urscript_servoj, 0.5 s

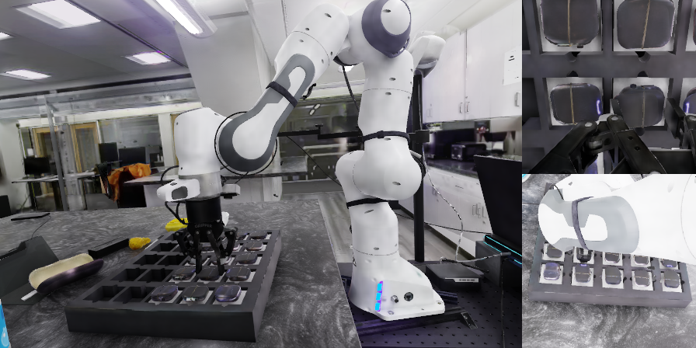R joints 18 -12 2 -150 1 137 -67, 393 148 68, 0 0 -100, -100 8 0, 44. Camera 197 733 349, 11 -99 -13, -99 -10 -8
servoj([0.3226, -0.2140, 0.0374, -2.6173, 0.0232, 2.3963, -1.1634])
rq_move(131)

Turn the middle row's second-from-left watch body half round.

servoj([0.3226, -0.2140, 0.0369, -2.6184, 0.0232, 2.3978, -1.1688])
rq_move(91)
